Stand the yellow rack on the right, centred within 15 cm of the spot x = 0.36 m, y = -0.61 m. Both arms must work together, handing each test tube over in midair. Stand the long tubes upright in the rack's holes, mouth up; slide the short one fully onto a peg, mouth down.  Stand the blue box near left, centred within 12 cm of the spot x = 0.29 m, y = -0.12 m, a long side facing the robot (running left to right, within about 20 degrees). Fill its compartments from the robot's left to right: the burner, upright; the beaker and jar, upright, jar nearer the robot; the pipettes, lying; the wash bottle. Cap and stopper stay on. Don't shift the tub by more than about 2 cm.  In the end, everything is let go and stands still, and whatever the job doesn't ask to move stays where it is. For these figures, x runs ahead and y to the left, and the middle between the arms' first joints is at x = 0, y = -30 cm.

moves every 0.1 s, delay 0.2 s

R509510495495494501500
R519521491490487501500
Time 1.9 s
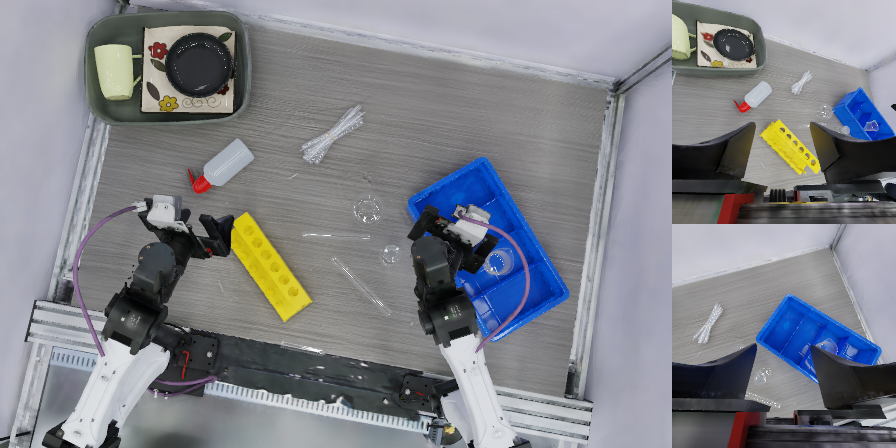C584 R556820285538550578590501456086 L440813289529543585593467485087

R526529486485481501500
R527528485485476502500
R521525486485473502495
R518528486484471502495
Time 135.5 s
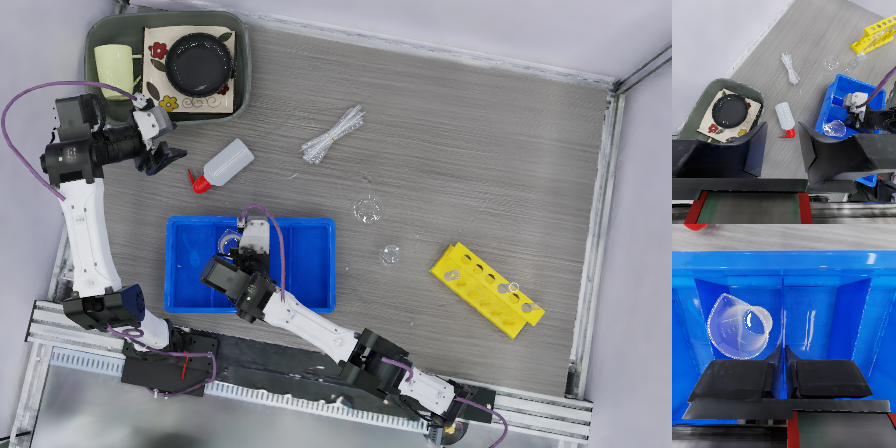C584 R454868269493584554600509500002 L429808322580549534540498408048

R518516503502503491499
R518515502501503491499
R518515502501503491499
R516514501500503492499
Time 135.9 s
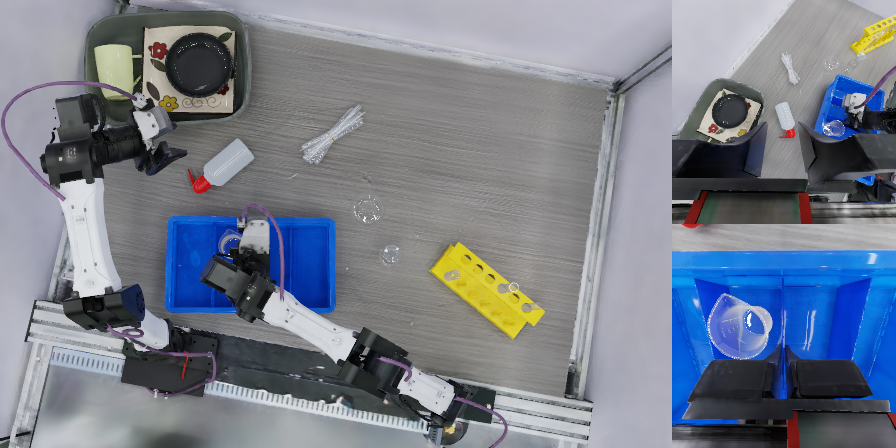C584 R455869269493583555600508500002 L429808322580549534540498408048

R514511500500502493499
R511509499499501494499
R508506499499501496499
R504503500
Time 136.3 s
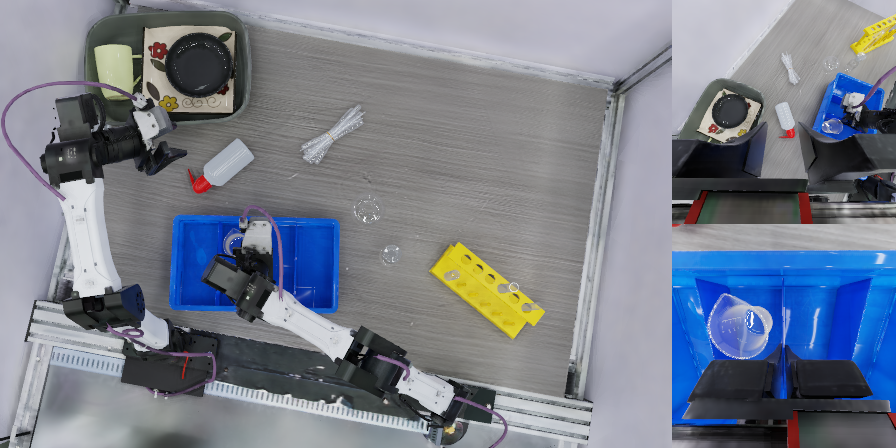C584 R457872269499583556600503498002 L429808322580549534540498408048

hold
hold
R501500499499500500515 L509508509500496502500
R500500499499500500515 L518517517500493505500
R500500499499500500513 L526523524501489507500
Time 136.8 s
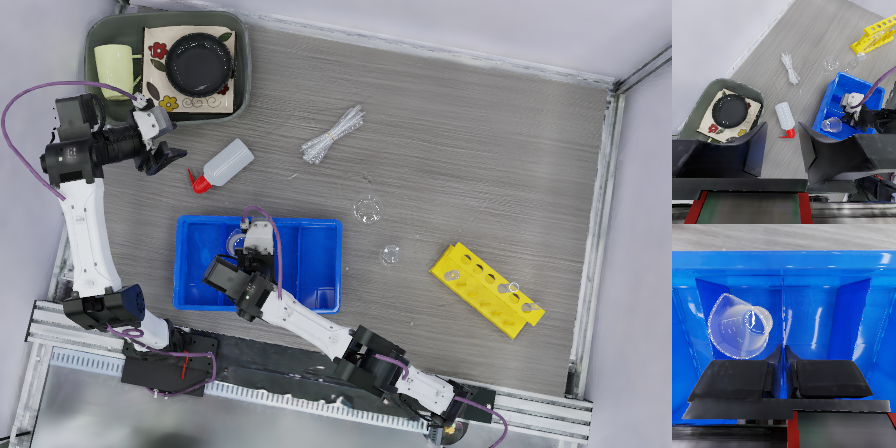C584 R459873269501583556600500498003 L429808322580549534541498409048

R502495497 L533522525501490508500
R504490495498499498500 L533521524502490508500
R505485494497499497500 L531520522501490507500
R505485495497499498500 L520514518502491505500
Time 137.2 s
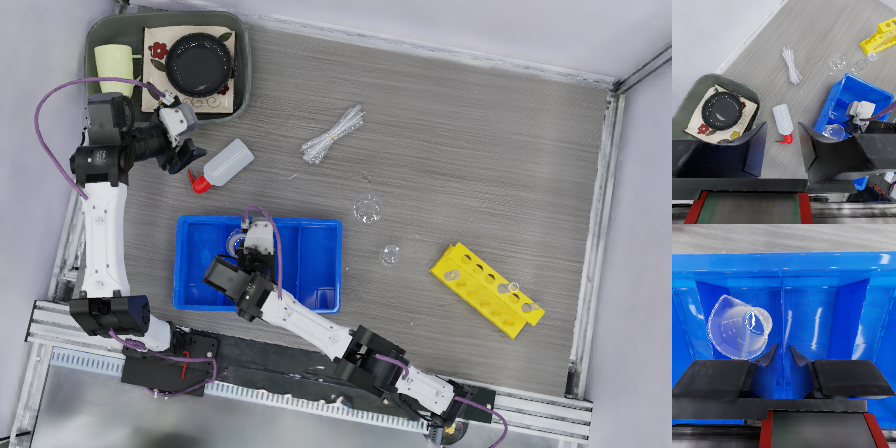C584 R459873270501583556600500497016 L438817324576555536545496411048

R504479496 L521513517502492505500
R506476495498499498500 L523514517502492505500
R505468494498499498500 L530520516501492506500
R501459497499499500500 L537526515499493506500
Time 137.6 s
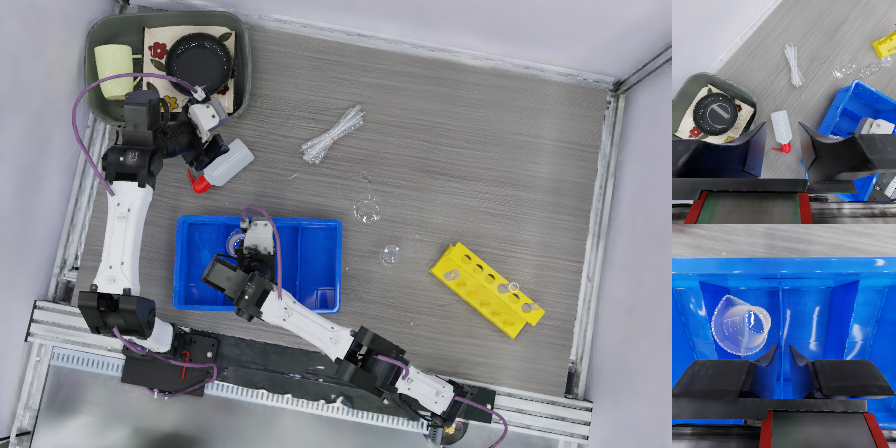C584 R460870269503583555600498497016 L446823327571560538550497413048

R500456498499499501500 L537530516498493506500
R500455498499499501500 L534533520497492507500
R510459495499498501500 L533539520496491507505
R521465491 L534541519496491508505
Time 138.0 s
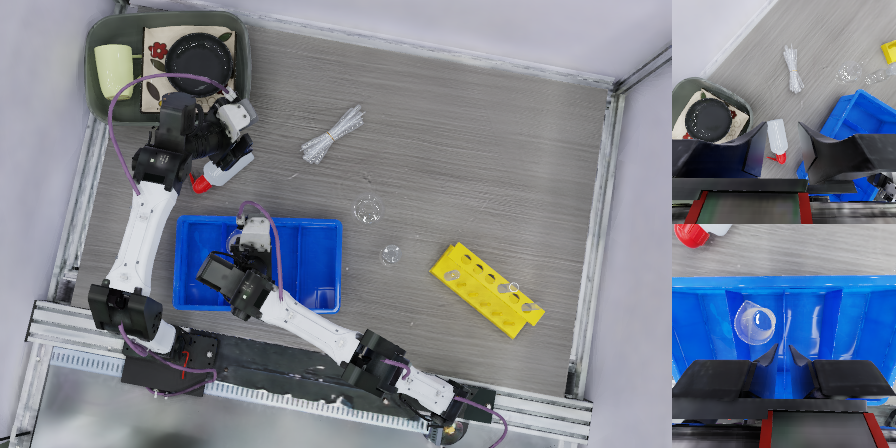C584 R458860270501583556600501497016 L458828328566563539552498415048

R530470488498498498500 L535537519497491507500
R538470484498498498500 L534533520498491507500
R545472484498498499500 L534529521499492507500
R550477484497497498500 L534525523500492506500
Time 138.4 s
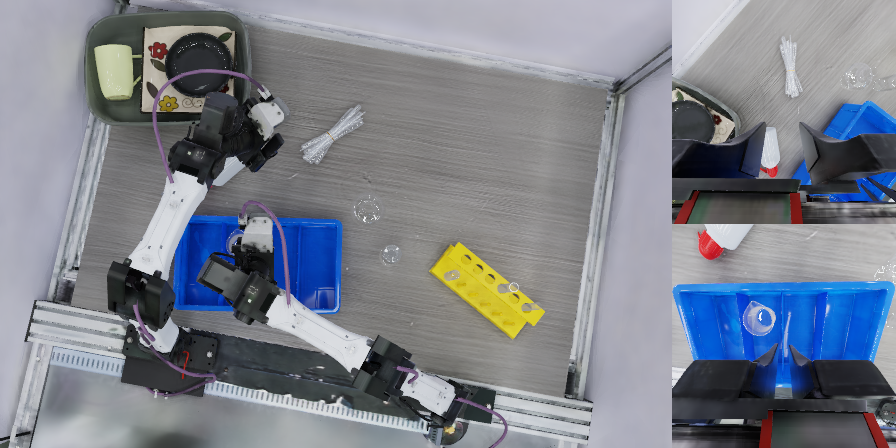C584 R461851269500582557600502497016 L468841329560571537556495417052

R538483489497497499500 L527515522502493504500
R534485489498496500500 L528515520502494504500
R534489487497495499500 L530517520502494504500
R541490483496495498500 L536521520502495505500
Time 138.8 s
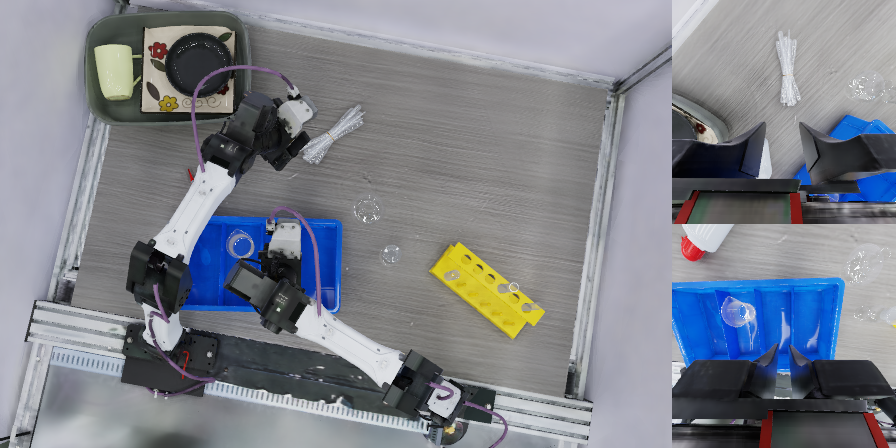C584 R474843266502582557600501495016 L477850331553577535560495420052

R531487487497495500500 L531520515501496504500
R531486486497495501500 L532522515501496504500
R533488484496495501500 L532521517501496504500
R540491481495495499500 L538521520502496504500
